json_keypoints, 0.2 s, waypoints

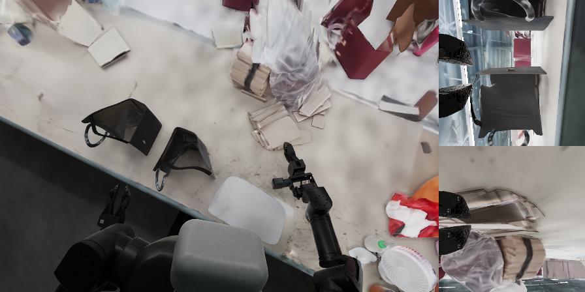R 620 -118 55, 76 54 -35, 28 20 94, 9. L 119 439 152, 97 25 0, -25 97 0, 27. Camera 159 17 1117, 29 13 -95, 43 -91 0
{"right": {"points": [528.7, -182.9, 97.0, 616.2, -120.5, 41.6, 624.4, -114.6, 69.1]}, "left": {"points": [2.5, 409.3, 151.8, 112.7, 462.3, 152.1, 124.6, 416.6, 152.3]}}

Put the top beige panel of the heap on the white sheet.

{"right": {"points": [525.5, -184.8, 100.9, 613.9, -121.8, 48.2, 620.6, -117.0, 70.7]}, "left": {"points": [2.6, 409.2, 151.9, 112.8, 462.5, 152.2, 124.8, 416.2, 152.3]}}
